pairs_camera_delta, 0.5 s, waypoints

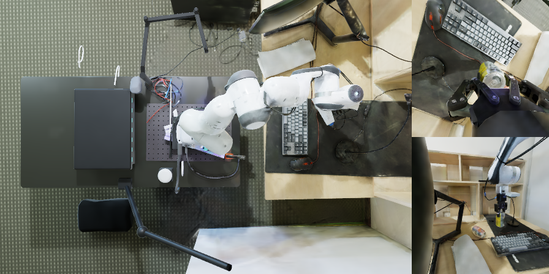R 576 -163 1765, -3 2 100, -49 -87 0, 66. Camera 1945, 0 0 -100

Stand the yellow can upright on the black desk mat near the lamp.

position x=+58 y=+130 z=+51 rotation rx=+1.0 ry=+1.4 rz=-5.2 grip=-1
